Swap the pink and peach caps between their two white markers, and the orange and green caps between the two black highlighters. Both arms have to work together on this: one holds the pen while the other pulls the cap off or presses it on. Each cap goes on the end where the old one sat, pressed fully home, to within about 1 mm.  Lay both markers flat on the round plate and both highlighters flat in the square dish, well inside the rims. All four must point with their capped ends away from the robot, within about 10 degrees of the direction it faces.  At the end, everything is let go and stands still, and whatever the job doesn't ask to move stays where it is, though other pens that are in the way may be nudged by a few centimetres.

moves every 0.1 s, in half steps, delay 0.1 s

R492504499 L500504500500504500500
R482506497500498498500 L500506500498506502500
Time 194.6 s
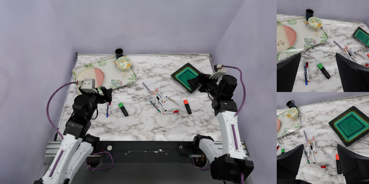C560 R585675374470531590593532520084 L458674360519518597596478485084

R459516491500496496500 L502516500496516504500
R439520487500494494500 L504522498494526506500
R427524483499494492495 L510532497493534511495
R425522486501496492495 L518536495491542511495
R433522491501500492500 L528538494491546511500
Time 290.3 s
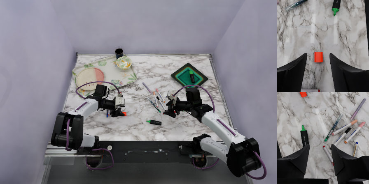C560 R544713346418552525530501595054 L486725348585552505506500400054

R458514441502474502500
R469514454502480502500
R476512476506488504500
R483512493508494503500
R486520495506496504500
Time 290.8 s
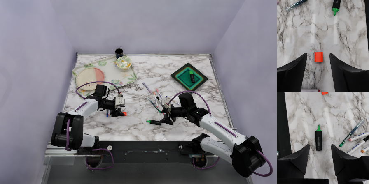C560 R538717335416553511515503599054 L486725348585552505506500400054

R488512501506498504500
R488506505508500505500
R491500509508500505500
R491504509508500505500
R492506507506500504500
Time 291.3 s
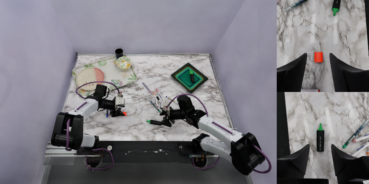C560 R537722334416553510514503599054 L486725348585552505506500400054

R492502507506500504500
R492500507506500504500
R492498507506500506500
R492498505506500504500
R494494504506500504500
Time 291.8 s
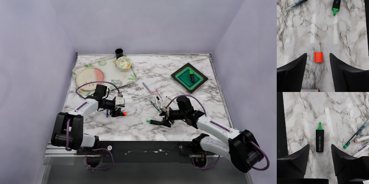C560 R537725334416553510514503599054 L486725348585552505506500400054

R492488507506500504500
R492488507506500504500
R494488504506500504500
R494488504506500504500
R494490504506500504500
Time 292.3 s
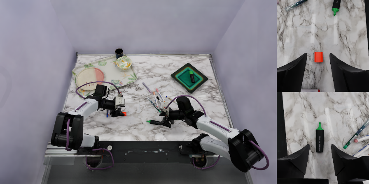C560 R537725334416553510513503599054 L486725348585552505506500400054

R496492502
R498494502
hold
hold
hold
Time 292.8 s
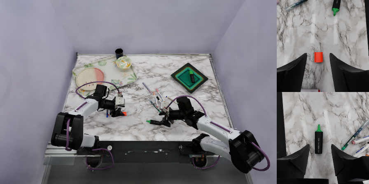C560 R536724335415551511513500599054 L486725348585552505506500400054

hold
R496510498 L500508502
R492518497 L500516502
R486536495498502500490 L500536502500500500490
R484546497498502500490 L500550504500500500490
R484542501500504500492 L501552508500498500492
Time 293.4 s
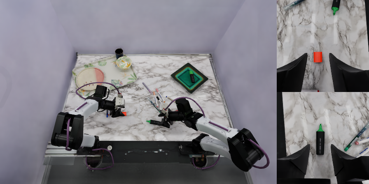C560 R535728333415552510513502599049 L486727347585552505506499400049

R487530509504504502500 L501546512
R487518515508504505500 L501536516506498500500
R489516515506504506500 L501530516
R491516511504502504500 L501528512
R491512511 L499526512
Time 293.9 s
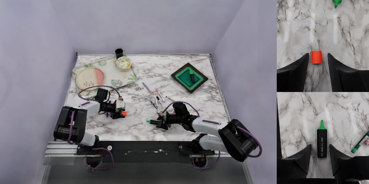C560 R534735332416553511515503599045 L486734347585552505506499400045

R493508511 L499524510
R495510508 L499524508
R496512504 L500524506
R496510504 L500520506
R498508504 L500516506
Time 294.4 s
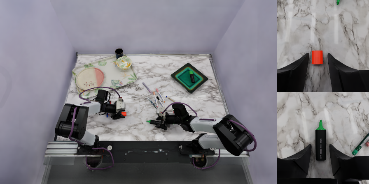C560 R533737333415552512515501599045 L486738348585552505506500400045

R500508500 L500512506
R502508500 L500510506
R502508498 L500510504
R502508498 L498510502
R502506498 L498508502
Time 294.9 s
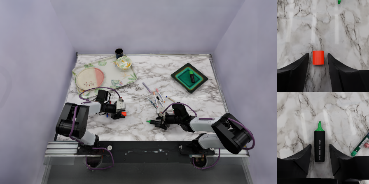C560 R533737334415550513515500599045 L486738348585552506506501400045

R504506496 L498506502
R504506496 L500502502
R504506496
R504506496
R504506496
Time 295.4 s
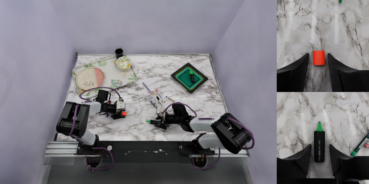C560 R533737334415550513515500599045 L486739349585552506507501400045

R504506496
R504506496
R504506496
R504504496
R504504496
R504504496
R502504496498500498460 L498502498500500500460
R502504496498500498460 L498502498500500500460
R502504496498500498469 L500502498498500500469
R502504496498500498475 L500502496498500500475
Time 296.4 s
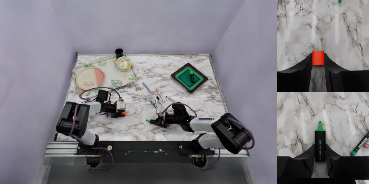C560 R533737334415550513515499599026 L486739349585552506507501400026

R502504496498500498475 L500502496498500500475
R502504496498500498475 L500502496498500500475
R502498496 L500498496
R502494496 L500492496
R502480498 L500480496
R500468500 L500468496
